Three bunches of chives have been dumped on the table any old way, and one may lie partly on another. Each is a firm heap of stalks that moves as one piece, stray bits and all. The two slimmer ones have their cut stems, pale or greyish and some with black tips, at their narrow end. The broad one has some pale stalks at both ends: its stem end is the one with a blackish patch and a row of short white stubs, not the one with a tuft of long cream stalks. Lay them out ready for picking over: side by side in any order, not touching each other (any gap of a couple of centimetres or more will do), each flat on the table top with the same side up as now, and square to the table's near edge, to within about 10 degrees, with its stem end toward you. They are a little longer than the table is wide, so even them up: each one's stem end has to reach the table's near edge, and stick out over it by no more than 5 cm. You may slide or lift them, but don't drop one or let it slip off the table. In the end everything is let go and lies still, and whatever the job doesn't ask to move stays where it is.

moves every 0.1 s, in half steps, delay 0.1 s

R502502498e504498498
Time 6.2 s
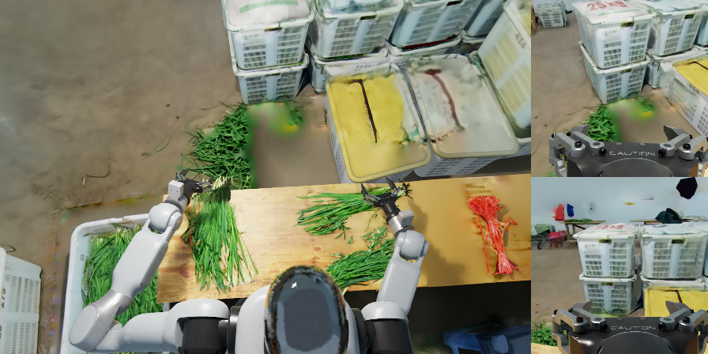C566 R594799377480528594598502521102e576791226 L429793385523554581596501472101e377744242

R509508493498498496500e515496492
R522518485495496491500e533490486
R534528478492496487500e550482478
R545538471490494485500e563474471
R552542464488492481500e577466467
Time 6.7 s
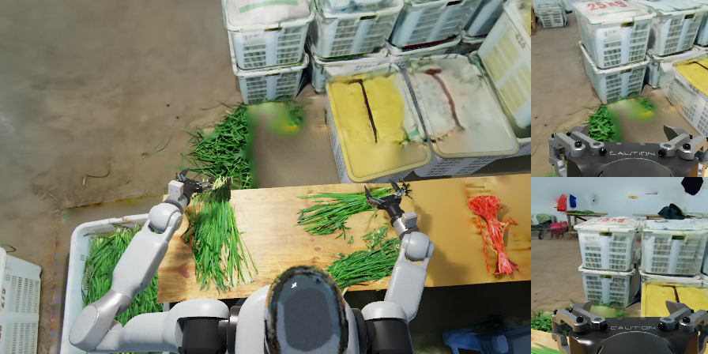C566 R599802374479532592597496523102e584788223 L429793385523554581596501472101e377744242

R561546457483490478500e589454466
R569546452483488476500e599442464
R577542449481484474500e605428468
R582542444478484470500e610414473
R586532446478482468500e610402479
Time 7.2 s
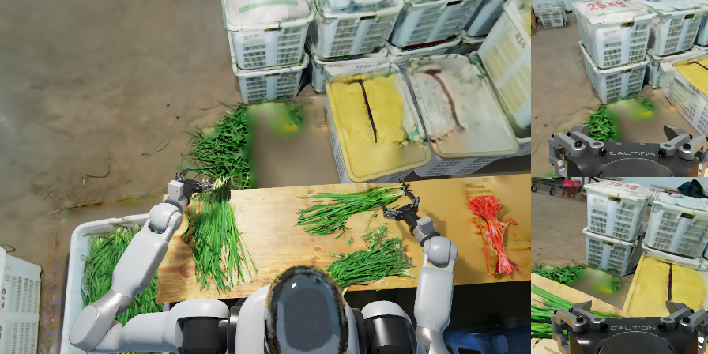C566 R616811363478549584591480535102e607774215 L429793385523554581596501472101e377744242

R584528446476480469500e608388490
R585520450474478469500e605376504
R581512454474476469500e599366519
R578504463472474467500e589360536
R571498472472472467500e577356554
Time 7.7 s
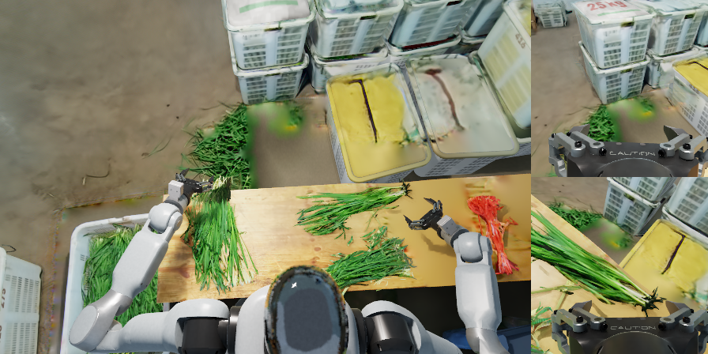C566 R637814351480570568575466557102e633744217 L429793385523554581596501472101e377744242

R559490485472470469500e563356571
R548490495472470471500e546360587
R535486506474468471500e532366601
R522488516474468471500e515376613
R503490526475466473500e498390625
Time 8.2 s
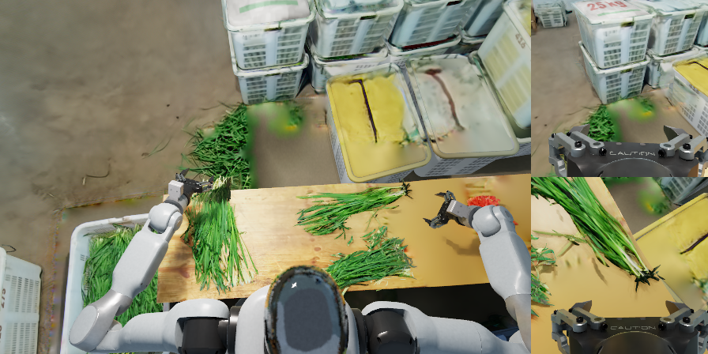C566 R649810351486588545546465582102e646710237 L429793385523554581596501472101e377744242

R488494534475466477500e483402633
R476500537475466479500e469418634
R462508539478466480500e459436632
R450512542478466482500e448452627
R440518537480468484500e442466621
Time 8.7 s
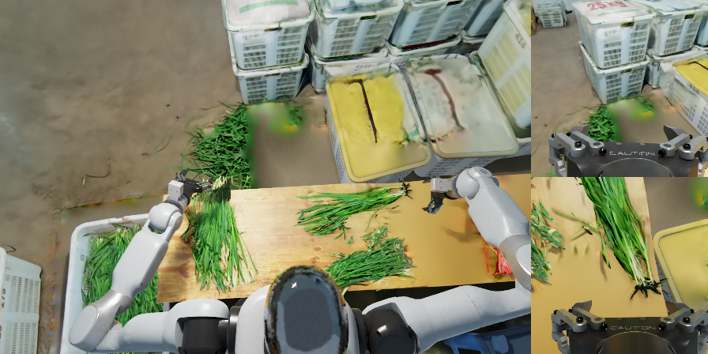C566 R643808361493597523512478597102e640688269 L429793385523554581596501472101e377744242

R434522536483470488500e438476612
R431526530483472490500e437486600
R435530526485474490500e438496590
R436530521487476493500e442502575
R442526517489480495500e449504560
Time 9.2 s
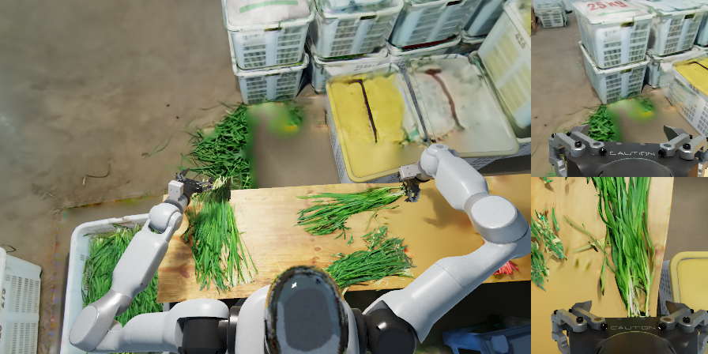C566 R625813370499600508486492599102e625683294 L429793385523554581596501472101e377744242

R455522509491486495500e459506547
R464518504494488497500e470504534
R480512502496492498500e482504518
R494506501e493504509
hold
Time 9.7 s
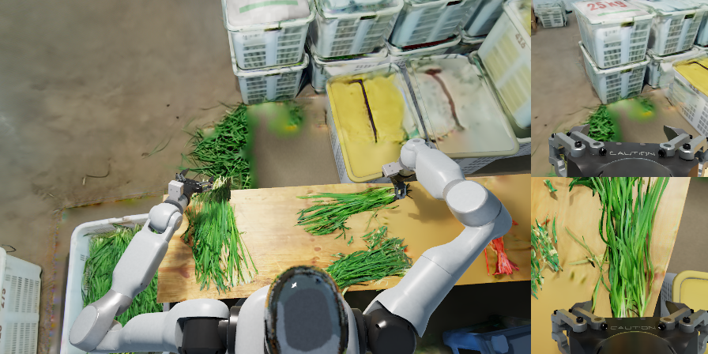C566 R616817372501600502475498597102e616684304 L429793385523554581596501472101e377744242

hold
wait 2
R502530500
R504560502500502500500
R506578499
R504548500
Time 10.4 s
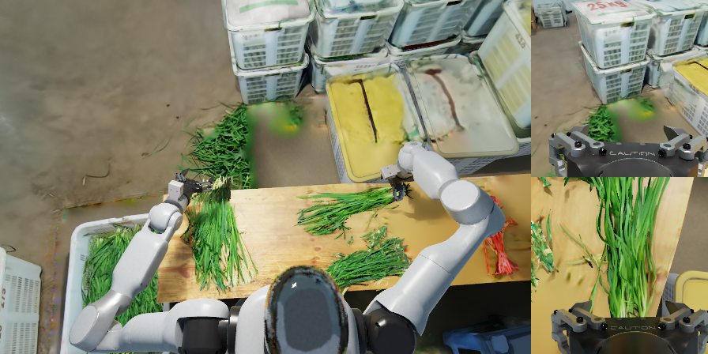C566 R617825372501600502475498597102e615688307 L429793385523554581596501472101e377744242

R502540502
R503542506
R502548500
R502538500
R500530502
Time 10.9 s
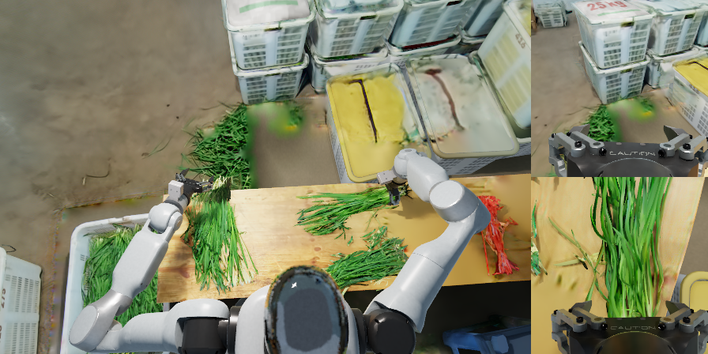C566 R617836372501600502476498597102e613697310 L429793385523554581596501472101e377744242

R500524502
R502514502
R500510502
R500512502
R498516500
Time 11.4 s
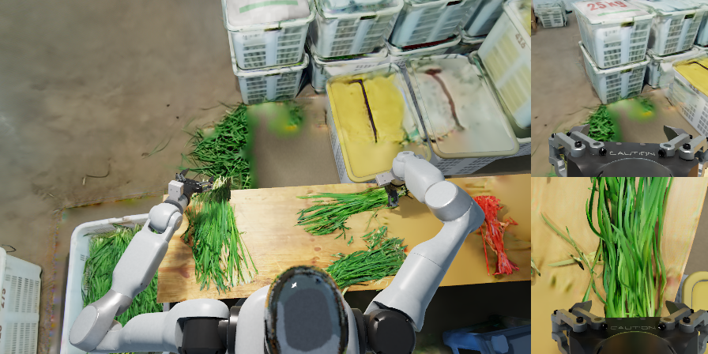C566 R617841372501600502476498597102e612700311 L429793385523554581596501472101e377744242

R500514502
R500512502
R500510502
R498508502
R498502502500500500460
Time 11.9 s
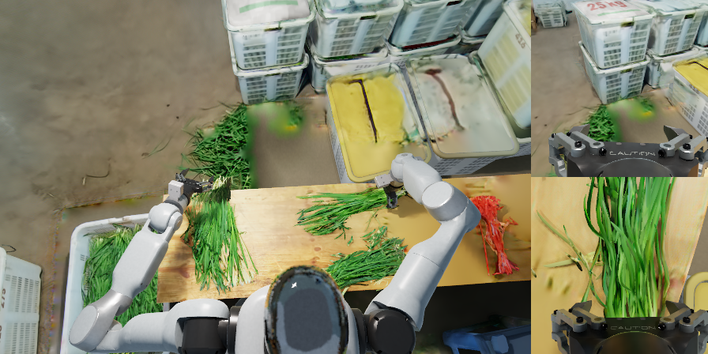C566 R617844372501600502476498597102e612703312 L429793385523554581596501472101e377744242

R500500502500500500460
R500500502500502500460
R500500502502502500460
R500500502502500500460
R500500500500500500460
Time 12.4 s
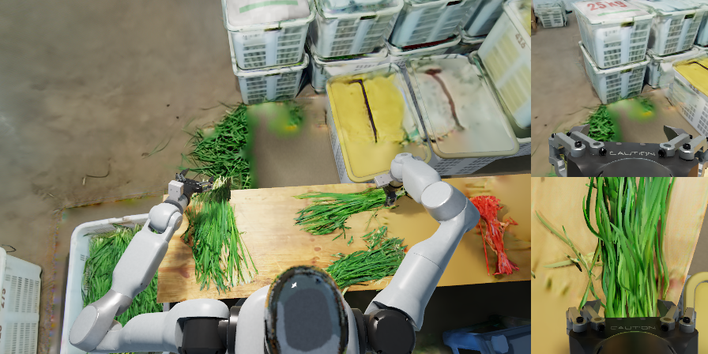C566 R617844372501600502476499597079e612703312 L429793385523554581596501472101e377744242

hold
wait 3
R515488494500506500490
R531476486500512500490
R554480476500520500490
R567490468500524500490
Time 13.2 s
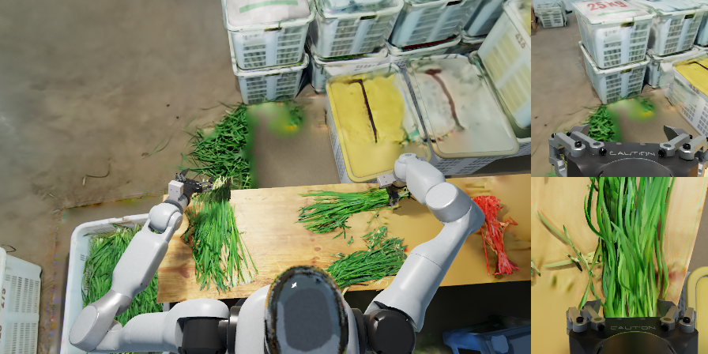C566 R621842371501600502482498598079e614702310 L429793385523554581596501472101e377744242

R551498472500518500490
R551498472500520500490
R555498470500524500490
R551498472500520498490
R551496470500520498490
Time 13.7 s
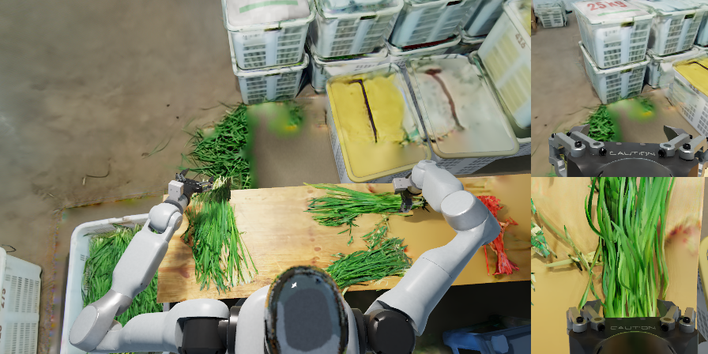C566 R634842363501600502500498600078e621701304 L429793385523554581596501472101e377744242

R554496466500526500490
R551498468500522500490
R548498466500522500490
R550496462500528500490
R546498464500524500490
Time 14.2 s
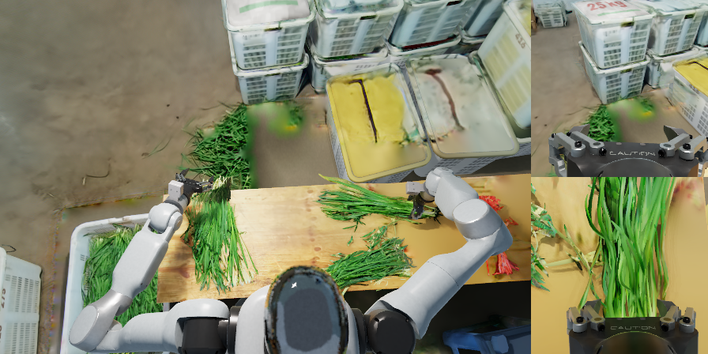C566 R645841355501600502520498598078e627701297 L429793385523554581596501472101e377744242

R542498461500524500490
R545498457500530500490
R540498463500522500490
R536498462500524500490
R539496455500532500490
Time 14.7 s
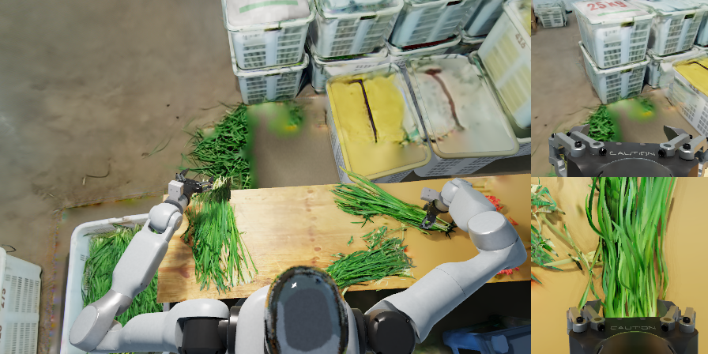C566 R655842345502600501541498591078e633701289 L429793385523554581596501472101e377744242

R548498442500538500490
R542500443500536500490
R534498446500536500490
R530498446500536500490
R524498447500536500490
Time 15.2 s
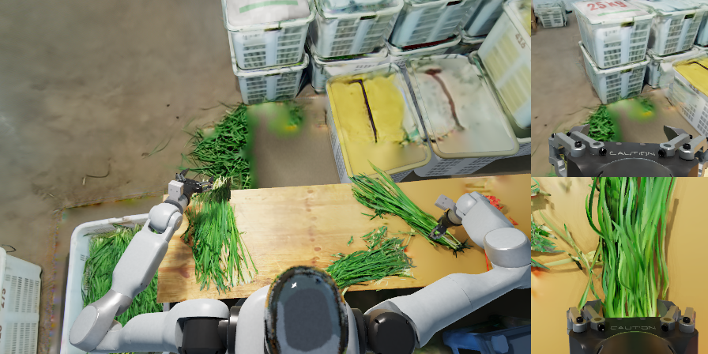C566 R664841332502600500568498574078e639700278 L429793385523554581596501472101e377744242

R520500447500538500490
R514500450500538502490
R512498450500536502490
R509498453500536500490
R503500457502536500490
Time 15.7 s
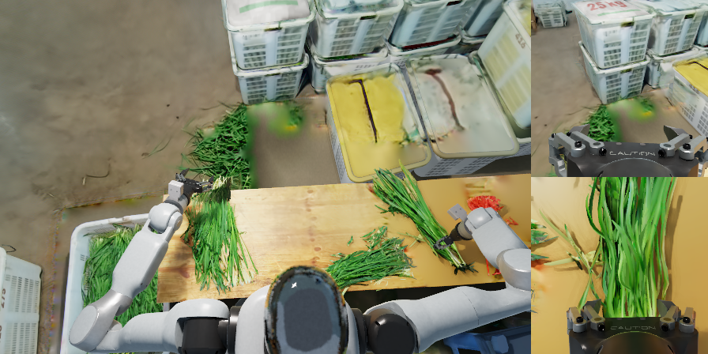C566 R669841319503600499588498547078e643700265 L429793385523554581596501472101e377744242

R497500474502520502490
R495498478500518502490
R496496480500522502490e503496477
R497500476500522502490e503496475
R500500484500512500490
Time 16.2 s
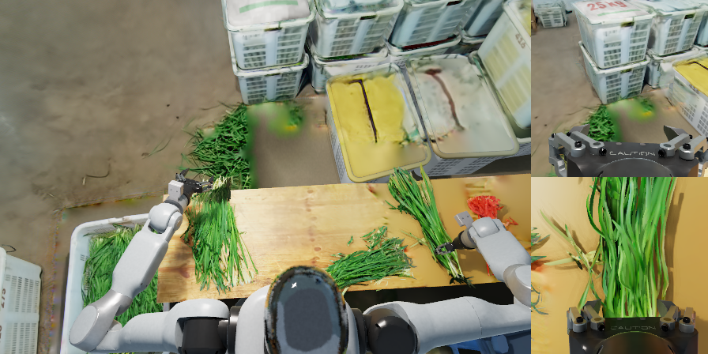C566 R669841311502600499596498527078e645701256 L429793385523554581596501472101e377744242

R498500486500510500490
R496500484500514500490
R496500484500516500490
R494500487502514500490e501492488
R495498489502514502490e501490492
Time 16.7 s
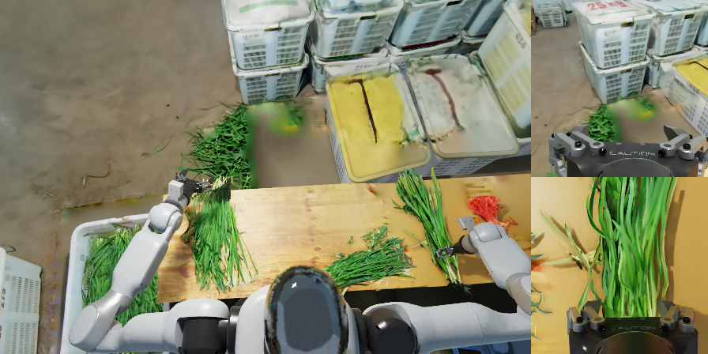C566 R668842307502600499599498515078e646702251 L429793385523554581596501472101e377744242

R497498492500508500490
hold
hold
hold
hold
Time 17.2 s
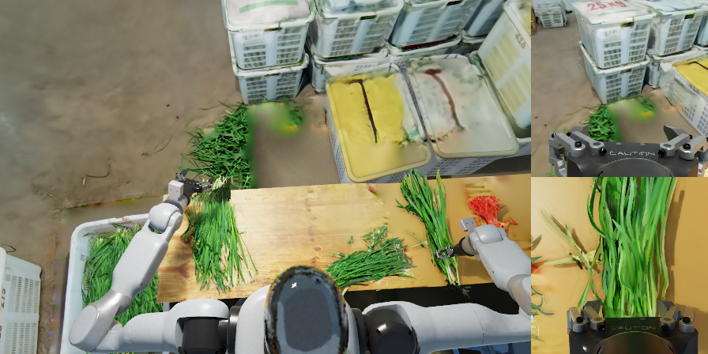C566 R668841306503600499599497510077e646700250 L429793385523554581596501472101e377744242

R498506500500504502490
R498512500500508502490
R506512497500508498490
R508510497e494482537
R504508498e491478545
R508502497498500498525
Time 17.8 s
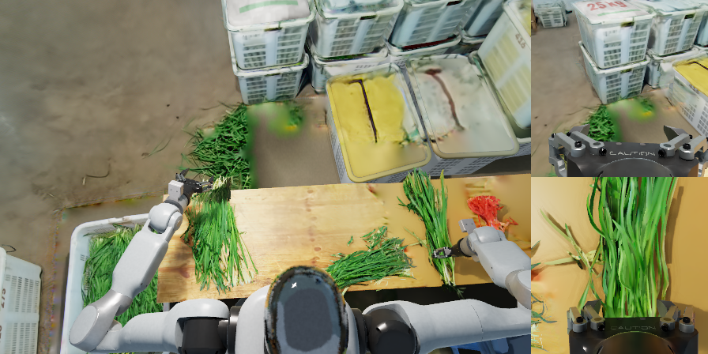C566 R667844307501600500600499505077e645699254 L429793385523554581596501472101e377744242

R504502498498500498525
R504500498498500498522
R502500500500500500508
hold
hold
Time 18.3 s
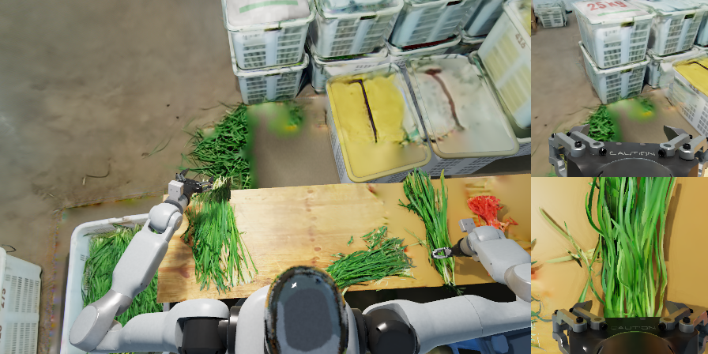C566 R668844306502600499600498505101e645696257 L429793385523554581596501472101e377744242

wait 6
R500454514
R499410528
R471400542504496502500e490432485
R445414530504492502500e478404519
R438448501500478498500
R434478487498466498500
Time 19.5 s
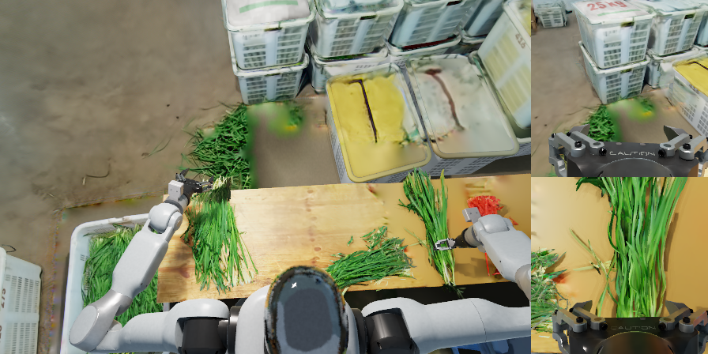C566 R662826311502600500600498509101e643685255 L429793385523554581596501472101e377744242

R425494480498466500500e471440544
R422494483500470502500e468438550
R427496476496472500500
R424500472496474500500
R425496480498472500500
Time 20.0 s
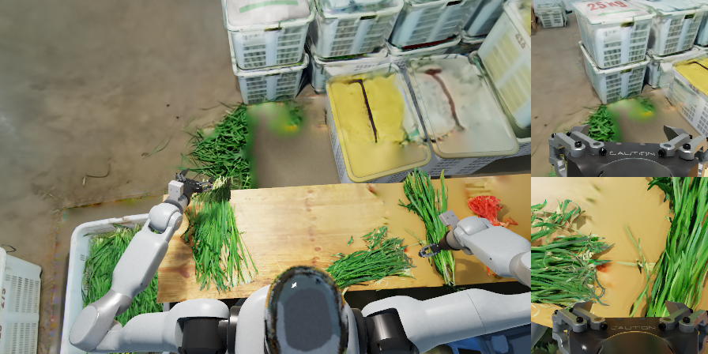C566 R645824308502600500594498535101e637672262 L429793385523554581596501472101e377744242

R425496480500474500500e472464533
R425494482500474500500e470464538
R425496474498472500500
R425498478498474500500
R425496482498474500500
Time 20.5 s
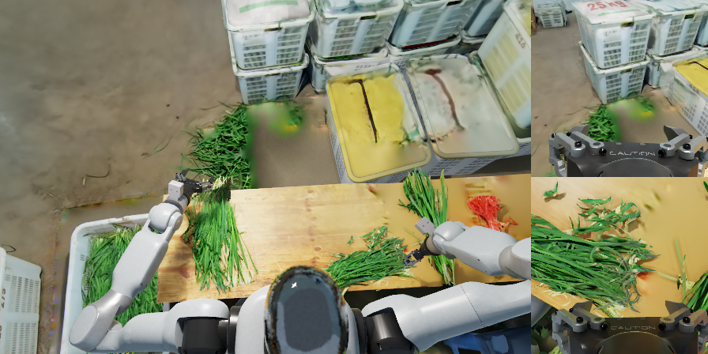C566 R628823304502600501583498556101e632665268 L429793385523554581596501472101e377744242

R424496483498472500500
R425496480500474500500e477484531
R425496480500474500500e476484533
R425494478498472500500
R425496480498472500500
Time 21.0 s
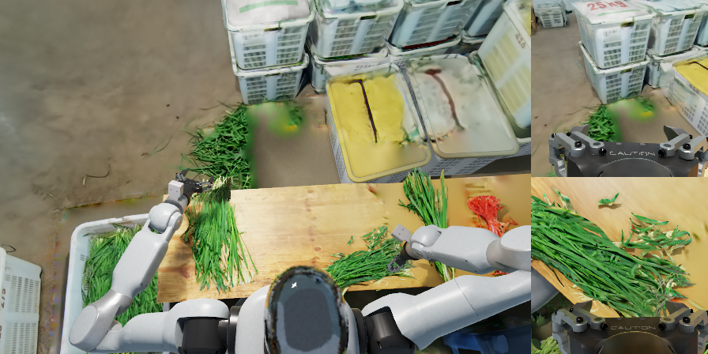C566 R610822300502600501568497574101e628663274 L429793385523554581596501472101e377744242

R425496480498474500500
R425496478498474500500
R427496480500472500500e469494546
R425496480500472500500e462494555
R425496478498472500500
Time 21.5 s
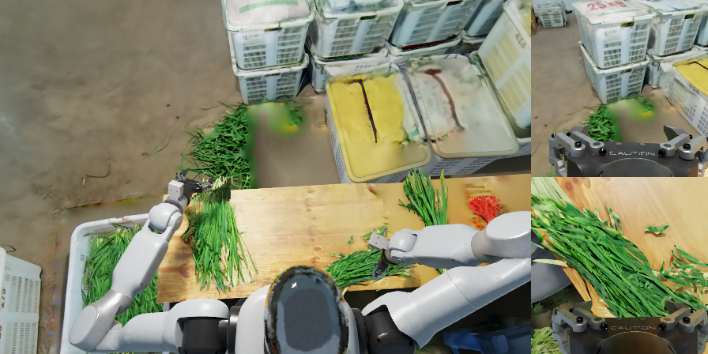C566 R593821297502600502549497587101e623662282 L429793385523554581596501472101e377744242

R427496478498474500500
R427496480498472500500
R425496478498472500500e441498565
R427496480500472500500e430496571
R429496478500472500500
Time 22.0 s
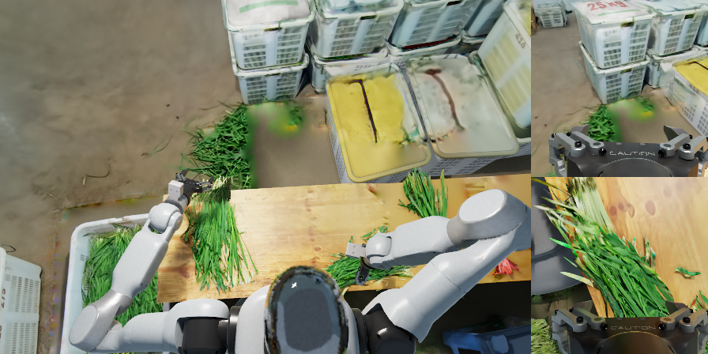C566 R575820293502600502527498596101e613663295 L429793385523554581596501472101e377744242

R427496476498472500500
R427496478498472500500e420504560
R427496480500472500500e404498559
R429496482500472498500
R433496482498474500500
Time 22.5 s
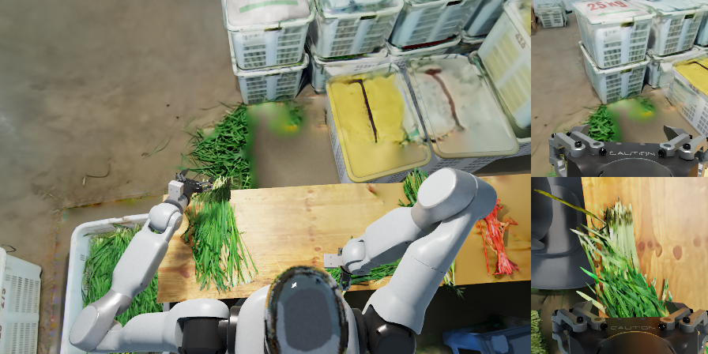C566 R557819290501600502504498600101e595664309 L429793385523554581596501472101e377744242

R456496489500484500500
R469498490500488500500e452498518
R469498490500486500500e450498518
R469498492500486500500
R475498491500488498500
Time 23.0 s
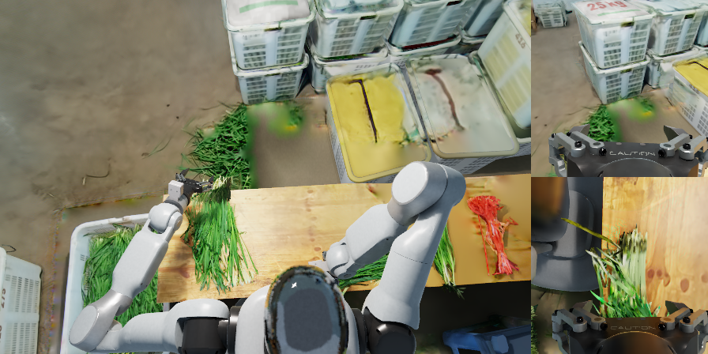C566 R546819287500600502490498599101e583665315 L429793385523554581596501472101e377744242

R481498494500490498500
R483500496500492500500
R486500498
R488500497500494500500
R488500499502494500500
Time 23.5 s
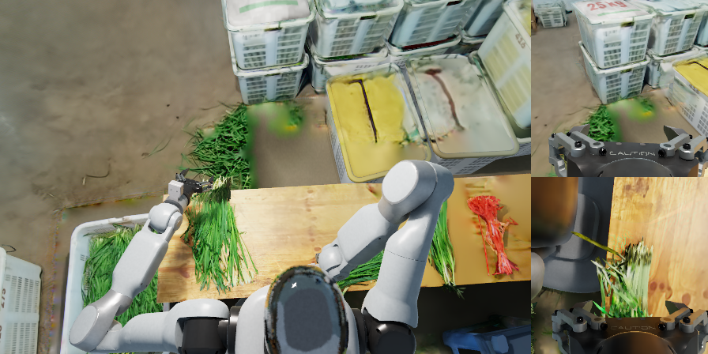C566 R542818286500600502484498599101e578666317 L429793385523554581596501472101e377744242

R490500497500494498500
R494500497
hold
hold
hold
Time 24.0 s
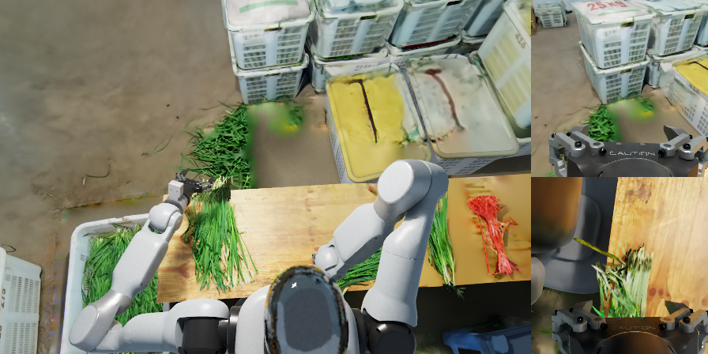C566 R540818286501600502481498598101e576668319 L429793385523554581596501472101e377744242

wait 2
R502530498
R501560494500502500500
R505574489500504500500
R503568492e509590529
R504558496e516578520
R502548498
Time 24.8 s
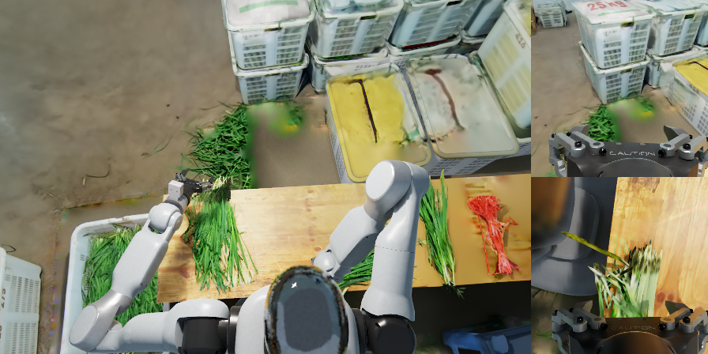C566 R540832284501600502481498598101e574683325 L429793385523554581596501472101e377744242

R502540502
R502532500
R500524502e510532503
R500520500e514528502
R500516502
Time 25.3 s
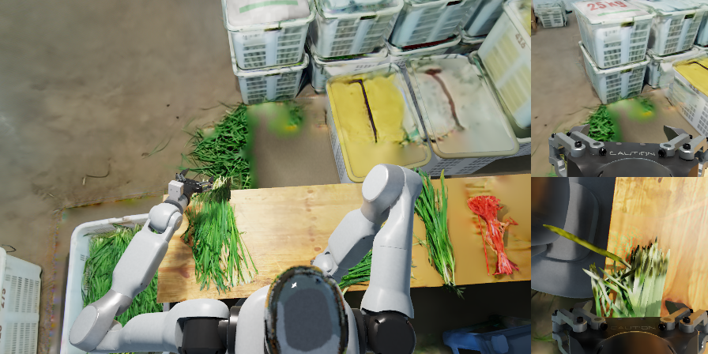C566 R540840284501600502482498598101e575693327 L429793385523554581596501472101e377744242

R498514502
R500514504
R500514502
R500510502
R500508502
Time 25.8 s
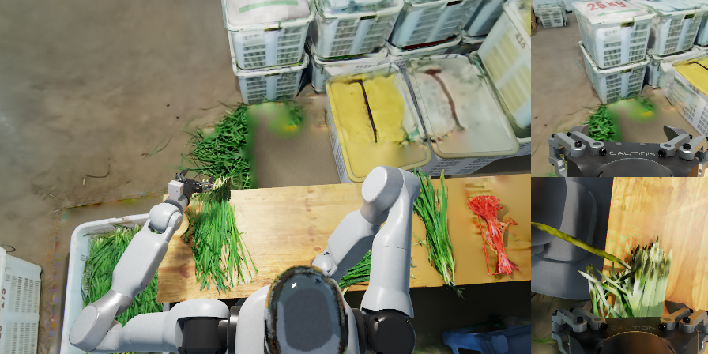C566 R540844284501600502482498598101e575697328 L429793385523554581596501472101e377744242

R500504502500502500460
R500502500500502500460e510506499
R500500500500500500460
R500500500500500500460
R500500500500500500460
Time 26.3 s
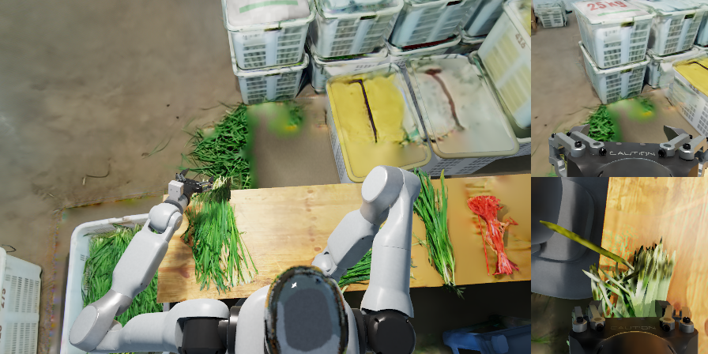C566 R540843286501600504482497598068e575696328 L429793385523554581596501472101e377744242

R502496500500500500460
R502496498500500500460
R502496498500500500460
hold
hold
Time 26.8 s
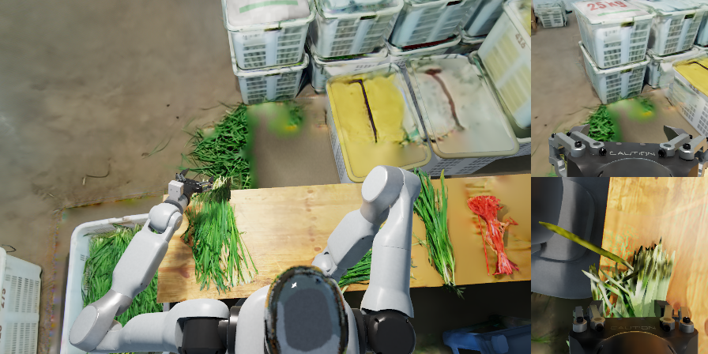C566 R540843285501600504482497598066e575696328 L429793385523554581596501472101e377744242

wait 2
R492492503500494500490
R486484504500486500490
R480488502500474500490
R480494500500464502490
R488498499502462502490
R500500500502462500490e482496500
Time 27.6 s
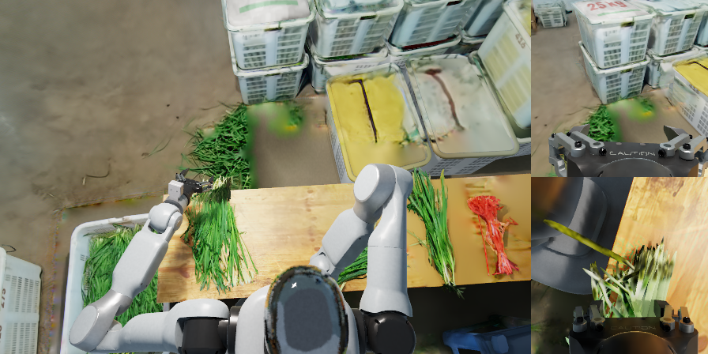C566 R537840285500600503463498593065e569692328 L429793385523554581596501472101e377744242

R512500497500462500490e494496501
R518500500500464500490
R530500499500462500490
R536500500502462500490e506490497
R550500500502462498490e526494497
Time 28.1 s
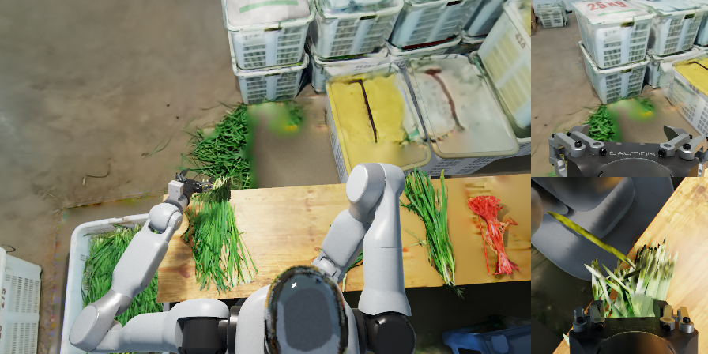C566 R541840285499600503433497574064e563689328 L429793385523554581596501472101e377744242

R554500500500466500490
R565500503500464500490
R571500508502462498490e515484494
R576500509502464498490e534486494
R576500509500470500490
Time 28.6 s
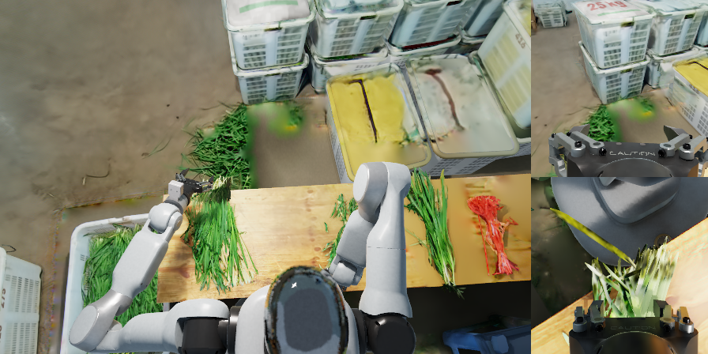C566 R556841285498600503412497548064e567686327 L429793385523554581596501472101e377744242

R555500508500480498490
R556500514502480498490e533490492
R564500515502472500490e547490491
R558500513502482500490
R558500515502482498490
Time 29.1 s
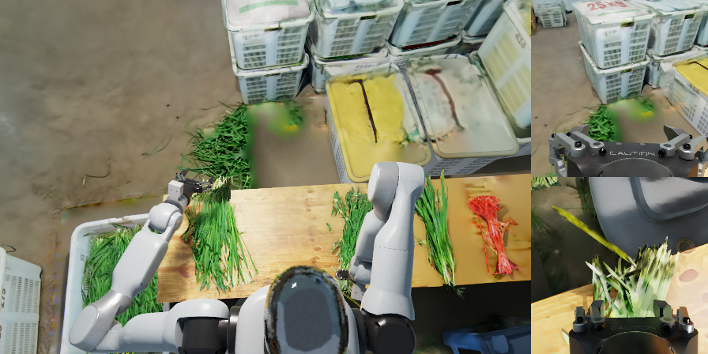C566 R571840287497600502404497527064e574684325 L429793385523554581596501472101e377744242

R566500517502476500490e537488490
R556500518502480498490e552488484
R557502520502484498490
R565500519500478500490
R556500518500482500490e535490486
